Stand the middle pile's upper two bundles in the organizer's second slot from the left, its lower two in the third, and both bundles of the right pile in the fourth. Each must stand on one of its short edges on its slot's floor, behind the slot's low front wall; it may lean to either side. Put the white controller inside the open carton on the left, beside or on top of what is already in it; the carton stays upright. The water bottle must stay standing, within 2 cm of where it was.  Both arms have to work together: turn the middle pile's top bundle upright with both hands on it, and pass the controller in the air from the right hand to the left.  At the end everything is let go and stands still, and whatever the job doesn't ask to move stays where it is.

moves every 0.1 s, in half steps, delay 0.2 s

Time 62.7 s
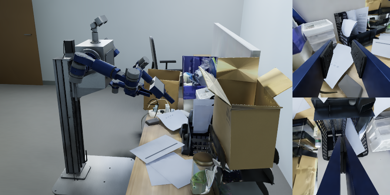C520 R546650658571570500509492599000e482601587 L511670747589517457454516412031e392652832

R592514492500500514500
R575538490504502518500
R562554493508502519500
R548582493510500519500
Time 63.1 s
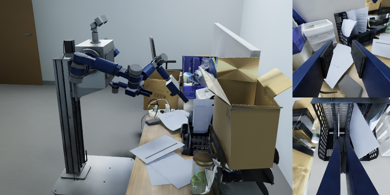C520 R567651656563578495509499600000e486599597 L511670747589517457454516412031e392652832

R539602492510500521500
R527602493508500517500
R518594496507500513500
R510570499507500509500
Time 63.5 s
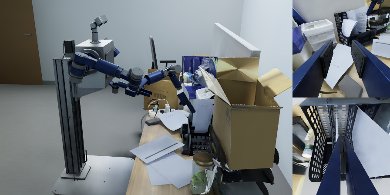C520 R577669654551586500509494599000e486604604 L511670747589517457454516412031e392652832

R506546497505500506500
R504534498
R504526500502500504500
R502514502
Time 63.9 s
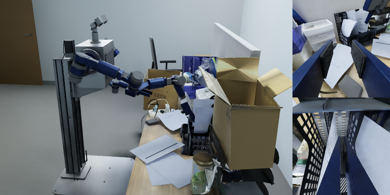C520 R579683653545589504509491599000e486608609 L511670747589517457454516412031e392652832

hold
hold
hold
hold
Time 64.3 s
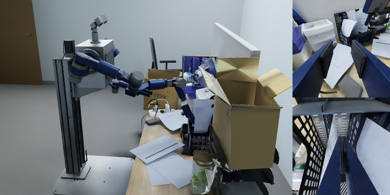C520 R580686653544590505510490599000e486609610 L511670747589517457454516412031e392652832

R484496502500502500500
R466494504
R444496502498512498500
R428496502498520496500
R424500502497526494500
R424504504497532492500
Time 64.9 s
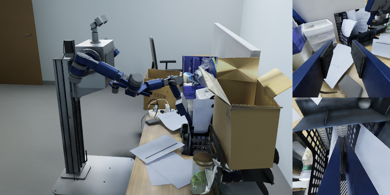C520 R571684655545589502517490598000e484611604 L511670747589517457454516412031e392652832

R428508504497534490500
R430510504497536488500
R430510504498538486514e486542524
R430510504500538482507e483548528
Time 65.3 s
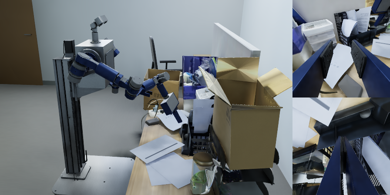C520 R554685655550586488541489591000e482616602 L511670747589517457454516412031e392652832

R428516504502536480504
R428516504504536477505
R426516502505532471510
R424516502504526467508
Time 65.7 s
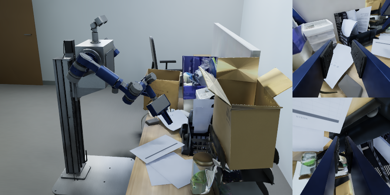C520 R539688655556579473564481574010e479625607 L511670747589517457454516412031e392652832

R424518500506522463511
R422518500510518461509
R421520498514512460510
R423522496514508458508
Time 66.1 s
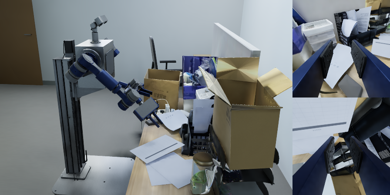C520 R523691655568563464570459559026e471637612 L511670747589517457454516412031e392652832

R421524495516504458511e434564499
R421522493520502460509e429560492
R420524489524500463510
R420526487524496463508
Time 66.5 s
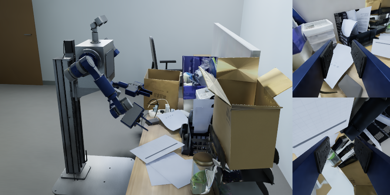C520 R506695655584543466555431547042e459650614 L511670747589517457454516412031e392652832

R422526484526496465511
R422526484529494467509
R423526480529492469500
R425526480529492469500
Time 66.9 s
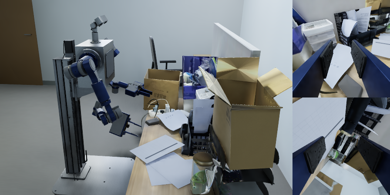C520 R489701652594524475531410531059e444659611 L511670747589517457454516412031e392652832

R430526481529492473500
R432524481530492477500
R448518486522494482500
R461514490515494488500
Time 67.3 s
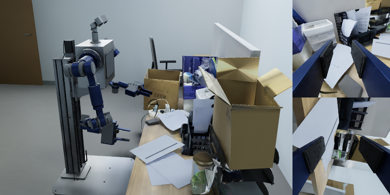C520 R473706648598507484508401509060e430665609 L511670747589517457454516412031e392652832

R479508494507496493500e473504495
R496502498
hold
hold
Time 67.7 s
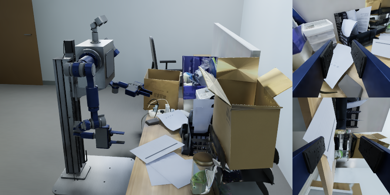C520 R466708646599500487500400500060e421667609 L511670747589517457454516412031e392652832

hold
R511536495
R521574492502500502500
R519580494
R516578498
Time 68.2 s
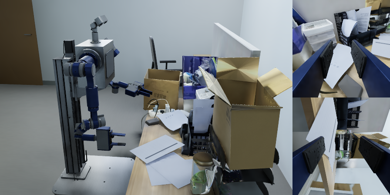C520 R468714645599500488500400500060e420667611 L511670747589517457454516412031e392652832

R534552496
R556528494
R560512494
R552504494
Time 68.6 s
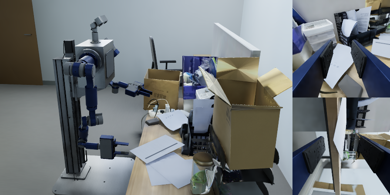C520 R474728643599501488501400500060e416667621 L511670747589517457454516412031e392652832

R528496497500500500485
R508490499500500500485
R502482500500500500477
R500472498500500498480
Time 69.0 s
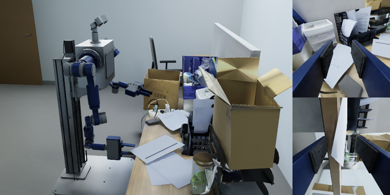C520 R483728643599501488501400499048e421667620 L511670747589517457454516412031e392652832

R500468500500500500475
R500466498500500500480
R500472498500500500484
R500480498500500500489
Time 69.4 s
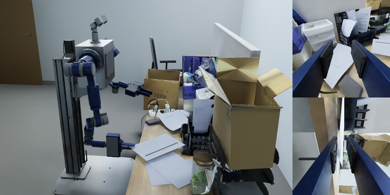C520 R483722643599501488500400499013e425666614 L511670747589517457454516412031e392652832

R500490500e496500486
Re491502493
hold
hold
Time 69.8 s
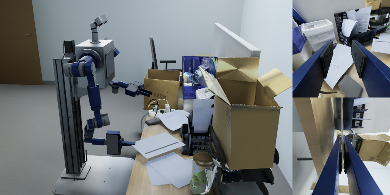C520 R484718643599500487500400499002e426666610 L511670747589517457454516412031e392652832

hold
R498480498
R496462498496498500498
R500434500490496501498
R502412504484496502498
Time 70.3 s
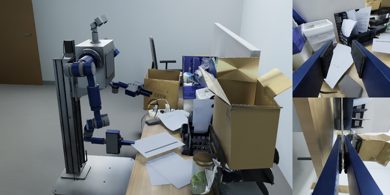C520 R483716643599501488501400500002e428665607 L511670747589517457454516412031e392652832

R517406506476492503498
R529404511472490501498
R542412514466490502498
R548422519462488504498e554462464
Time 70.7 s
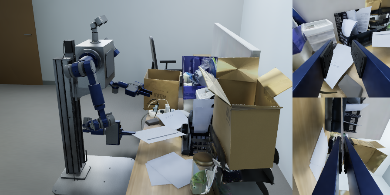C520 R485697644600501492502401516002e438660598 L511670747589517457454516412031e392652832

R552426518462486504498e552458462
R554430516460486506498
R554430516461488510498
R550430517461488514498
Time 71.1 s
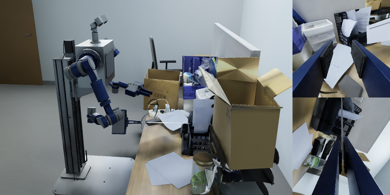C520 R495680649600503502502411545002e451651591 L511670747589517457454516412031e392652832

R548426513462488516498
R545424511462488516498
R543418509463492514498e547432489
R543412507465494512498e542436497
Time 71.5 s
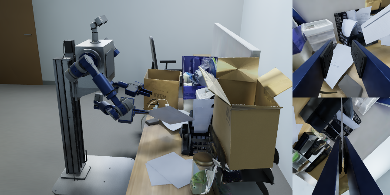C520 R506665652598517508506430571002e465637587 L511670747589517457454516412031e392652832

R545412507465496510498
R549410509465500508498
R554422512467500512498
R556432516467496516498
